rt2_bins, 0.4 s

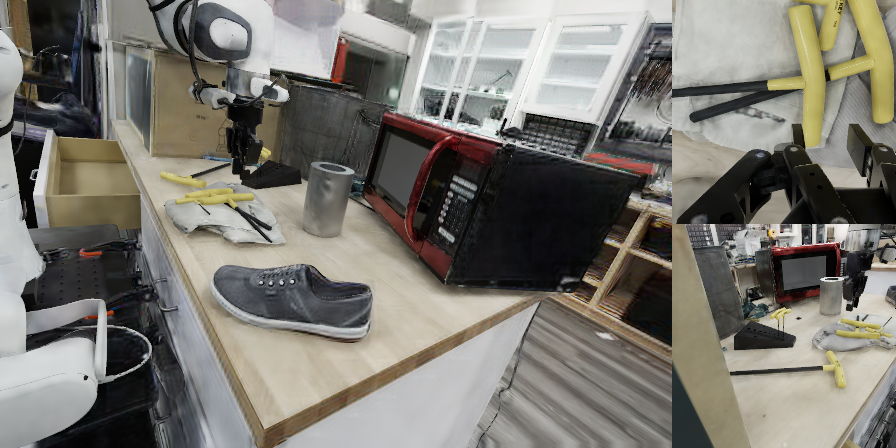R 426 41 100, 1 1 -100, -5 100 0, 38. Camera 127 -662 311, 61 70 -37, 78 -59 19

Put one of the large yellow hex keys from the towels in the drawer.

0 128 127 107 128 128 128 145
